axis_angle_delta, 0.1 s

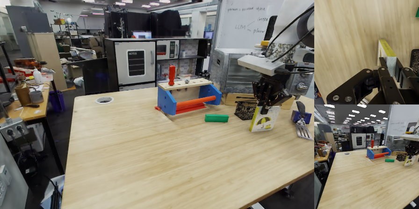R 463 63 91, 2 -1 -100, 94 -35 2, 14. Camera 246 628 336, 76 -47 -44, -52 -86 2

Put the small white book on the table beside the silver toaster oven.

position: 0.0 0.0 -0.2; rotation: 0.13 0.69 0.71 0.5; gripper: 0.0
